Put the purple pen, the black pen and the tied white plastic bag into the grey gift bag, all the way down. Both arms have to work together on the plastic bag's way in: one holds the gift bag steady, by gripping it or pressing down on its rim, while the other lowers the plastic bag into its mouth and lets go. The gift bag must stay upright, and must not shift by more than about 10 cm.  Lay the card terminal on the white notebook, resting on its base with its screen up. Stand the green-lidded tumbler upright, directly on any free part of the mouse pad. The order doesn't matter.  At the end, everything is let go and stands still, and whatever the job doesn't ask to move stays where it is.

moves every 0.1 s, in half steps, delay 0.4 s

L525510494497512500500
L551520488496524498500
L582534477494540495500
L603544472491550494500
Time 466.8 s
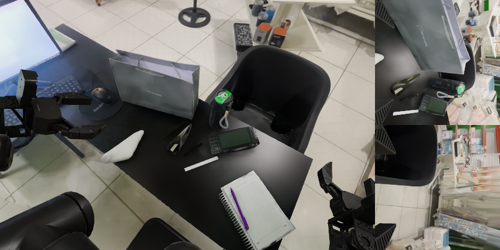C559 R628656303545526585588499453108e549654179 L439629337569558543554497416108e387632242

L614552466490554493460
L618552461491552491460
L617552457492552489460
L616552455495552489460
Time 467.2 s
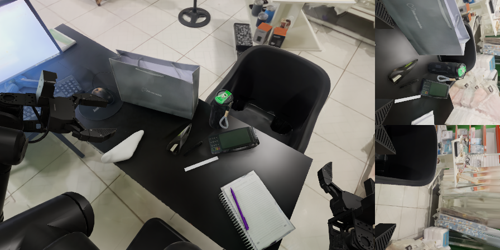C559 R628656303545526585588499453108e549654179 L454635333579558522531493405108e386631247

L613552452495550489464
L613552448496548491474
L609550446499548491486
L604548446501548492495
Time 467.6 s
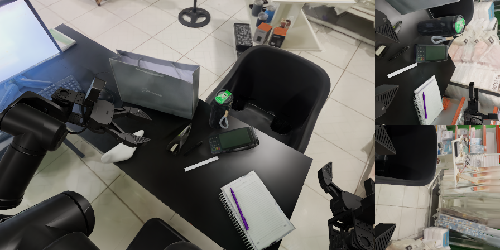C559 R628656303545526585588499453108e549654179 L475644326584553492498489401067e386631259

L602546443502548493500
L601544441502546493500
L603542437504548495500
L606542435506550495500
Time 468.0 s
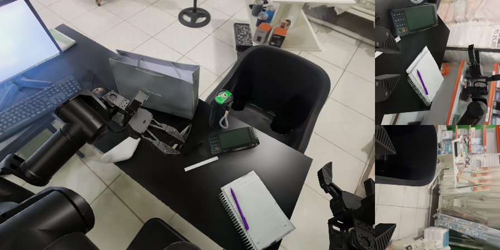C559 R628656303545526585588499453108e549654179 L498654316580547463463490408037e393632276

L602538436506550495500
L594538439508548497500
L578534451509538499500e607498538
L564528458507532500500e589488534
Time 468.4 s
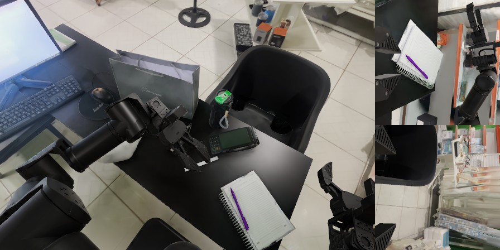C559 R628656303545526585588499453108e549654179 L518664303565546439434494425036e411638290

L540526473506522501500
L526522481503516500500
L511514495501508502500
L504504499e503492510
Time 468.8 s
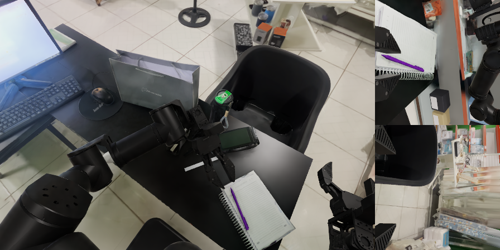C559 R628656303545526585588499453108e549654179 L536672291542549424413500451036e436641297

Le494492509
hold
hold
hold
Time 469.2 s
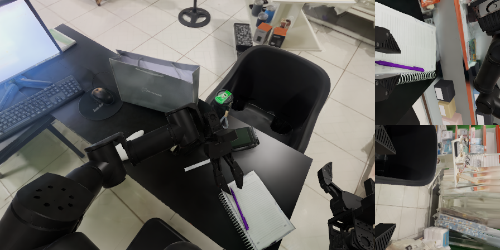C559 R628656303545526585588499453108e549654179 L540674288537550421409500458036e444640299

hold
L505508489500500500492
L511516477500502500492
L508522477500504500494
L505522486e505494506
L500524497e501490512
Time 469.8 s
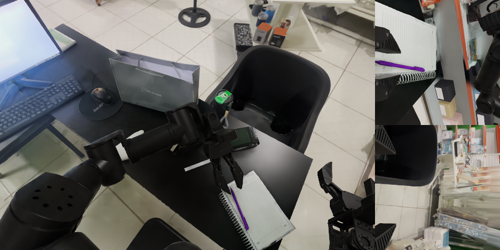C559 R628656303545526585588499453108e549654179 L540675288537550422409500458035e444640300

L497524500
L497522500
L500518500
L502512499
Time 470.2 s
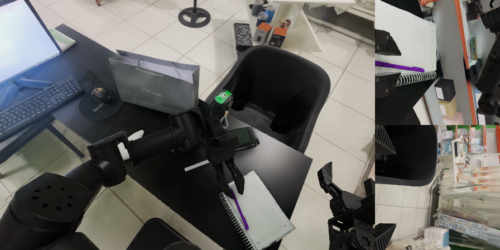C559 R628656303545526585588499453108e549654179 L542678285536550421409501459029e445640300

L499510498e500494507
L499510498e498494507
L497510500
L496508501
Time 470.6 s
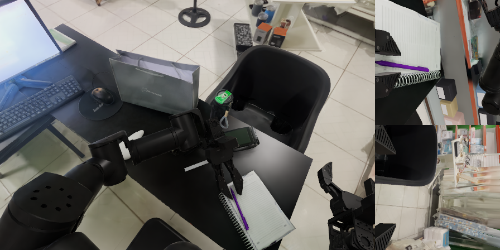C559 R628656303545526585588499453108e549654179 L541681285536550421409501460029e446639300

L496508501
L497510500
L497510500
L496504501500500503471
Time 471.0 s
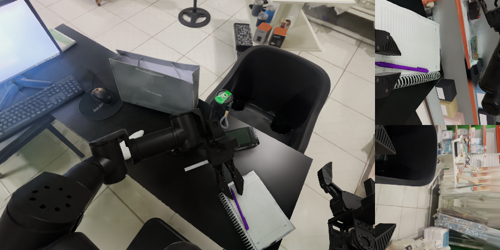C559 R628656303545526585588499453108e549654179 L542681285536550421409501459029e446639301

L496498501500500503471
L497498500501500502480
L499500498501500502493
L499500498500500500493
L500500500500500500493
hold
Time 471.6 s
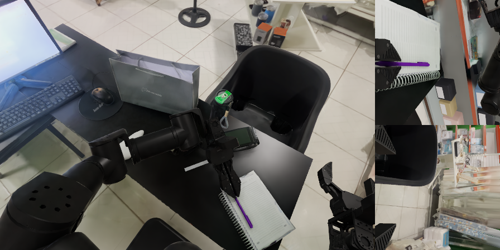C559 R628656303545526585588499453108e549654179 L541681285535550421409500459008e446639301

L495476506502498499493
L491452514504494499493
L470434544512484493493
L451426565519476491493
L437422580521470492493
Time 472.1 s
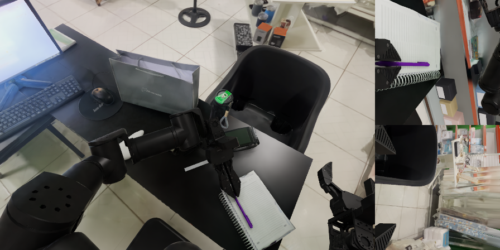C559 R628656303545526585588499453108e549654179 L541680285535550421409500459008e443638302

L438416575520470490493
L438416575520470493493
L438414575519470496493
L440412574522470499493
